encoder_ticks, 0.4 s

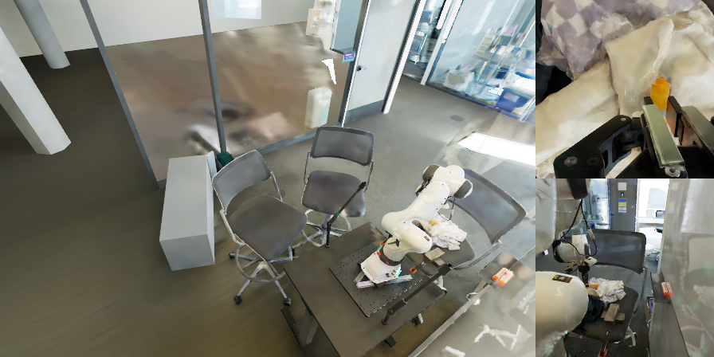R joints 11 32 5 -120 -9 152 86, 555 161 48, 1 -2 -100, 90 44 0, 17. Camera -1005 -416 1484, 33 67 -66, 90 -44 0
2174,2408,2102,682,1946,3775,3030,17

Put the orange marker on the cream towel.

2174,2408,2102,682,1945,3775,3031,30
